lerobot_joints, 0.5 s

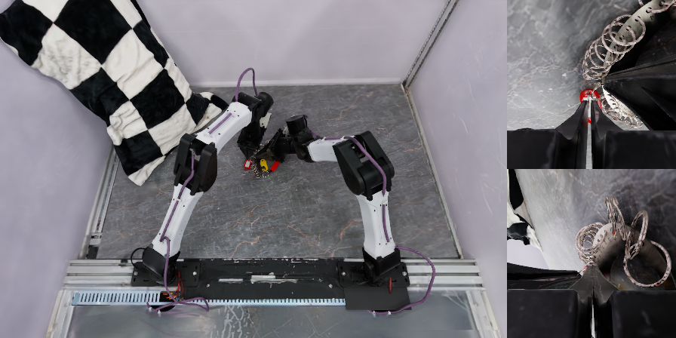R joints 26 128 74 12 -29 66, 412 28 15, 36 74 -58, -26 -51 -82, 0. L joints -31 144 130 -73 -2 -11, 399 61 29, 8 -1 -100, -35 -94 -2, 2. Camera -167 14 956, 48 3 -88, 1 -100 -3
{"right_j1.pos": 26.2, "right_j2.pos": 127.6, "right_j3.pos": 73.6, "right_j4.pos": 11.6, "right_j5.pos": -29.2, "right_j6.pos": 65.6, "right_grip.pos": 0, "left_j1.pos": -31.3, "left_j2.pos": 143.6, "left_j3.pos": 130.4, "left_j4.pos": -72.6, "left_j5.pos": -2.3, "left_j6.pos": -11.0, "left_grip.pos": 2}

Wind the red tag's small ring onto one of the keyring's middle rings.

{"right_j1.pos": 26.1, "right_j2.pos": 127.8, "right_j3.pos": 73.4, "right_j4.pos": 10.7, "right_j5.pos": -29.3, "right_j6.pos": 65.7, "right_grip.pos": 0, "left_j1.pos": -31.5, "left_j2.pos": 143.7, "left_j3.pos": 130.7, "left_j4.pos": -72.5, "left_j5.pos": -1.1, "left_j6.pos": -10.6, "left_grip.pos": 0}
